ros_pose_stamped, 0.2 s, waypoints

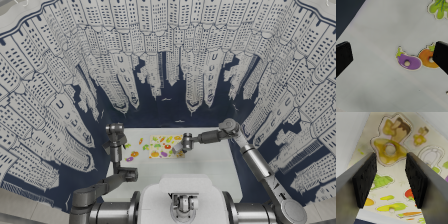R 526 -33 40, 18 12 -98, -58 82 -1, 31. L 478 442 105, 0 3 -100, 69 -72 -2, 94. Camera -114 46 1277, 65 1 -76, 1 -100 -1
right_pose: {position: {x: 0.5257, y: -0.0334, z: 0.0405}, orientation: {x: -0.300, y: 0.948, z: 0.029, w: 0.102}}
right_gripper: {position: 0.0313}
left_pose: {position: {x: 0.4780, y: 0.4415, z: 0.1048}, orientation: {x: -0.928, y: -0.372, z: -0.007, w: 0.014}}
left_gripper: {position: 0.0940}

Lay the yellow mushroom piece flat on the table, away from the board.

right_pose: {position: {x: 0.5244, y: -0.0335, z: 0.0375}, orientation: {x: -0.301, y: 0.948, z: 0.029, w: 0.101}}
right_gripper: {position: 0.0264}
left_pose: {position: {x: 0.4780, y: 0.4415, z: 0.1048}, orientation: {x: -0.928, y: -0.373, z: -0.007, w: 0.014}}
